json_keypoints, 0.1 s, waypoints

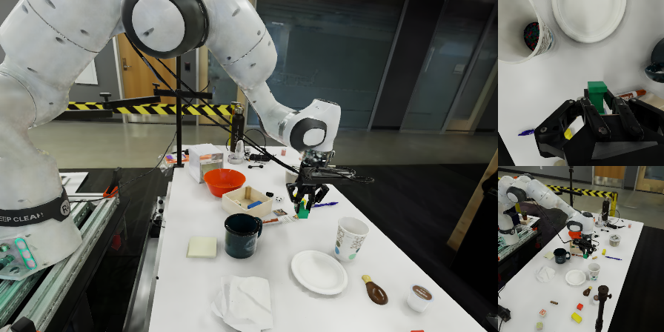R 675 114 99, 0 0 -100, -100 3 0, 30. Camera 355 -509 531, 18 90 -40, 98 -16 9
{"arm": {"points": [675.7, 114.0, 218.8, 700.4, 113.0, 98.8, 650.5, 114.4, 98.9]}}

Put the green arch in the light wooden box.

{"arm": {"points": [674.9, 114.0, 217.4, 684.7, 113.4, 97.3, 664.6, 113.5, 97.4]}}
